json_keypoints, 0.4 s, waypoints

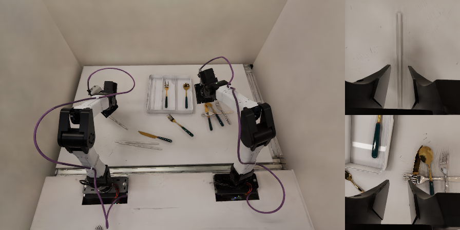R 408 -175 117, 54 9 -84, 16 -99 0, 35. L 381 341 63, 38 47 -79, 79 -62 1, 30. Camera -186 10 954, 52 -2 -86, -3 -100 1
{"right": {"points": [343.2, -186.1, 217.3, 403.2, -148.3, 116.7, 411.9, -202.3, 116.5]}, "left": {"points": [334.7, 284.3, 158.3, 400.2, 325.4, 63.2, 361.1, 356.2, 62.6]}}

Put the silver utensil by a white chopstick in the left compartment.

{"right": {"points": [307.4, -288.7, 196.3, 354.7, -239.4, 93.9, 375.3, -291.3, 93.6]}, "left": {"points": [334.7, 284.2, 151.4, 400.0, 325.5, 56.3, 360.7, 356.3, 55.8]}}
